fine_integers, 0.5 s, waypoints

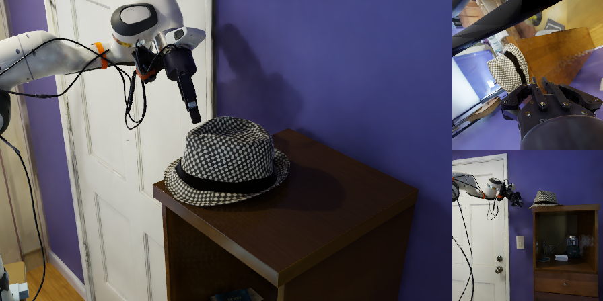R 564 -187 50, 6 -76 -65, 24 64 -73, 22. Camera 239 -1432 660, 27 84 -48, 95 -31 0
56382,-18674,5017,2850,27066,-12320,2177

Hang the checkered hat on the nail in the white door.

57949,-20945,5636,2656,26972,-12409,2189
